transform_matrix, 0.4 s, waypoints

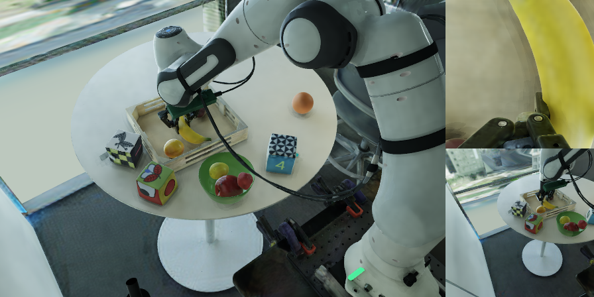R 655 144 38, -3 -1 -100, 10 100 -1, 33. Camera -72 493 879, 53 -37 -76, -57 -82 0
matrix: -0.995 0.096 -0.026 0.655 0.096 0.995 -0.005 0.144 0.026 -0.008 -1.000 0.038; gripper: 0.033

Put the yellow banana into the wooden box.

matrix: -0.995 0.101 -0.005 0.668 0.101 0.995 -0.002 0.147 0.005 -0.002 -1.000 0.027; gripper: 0.052
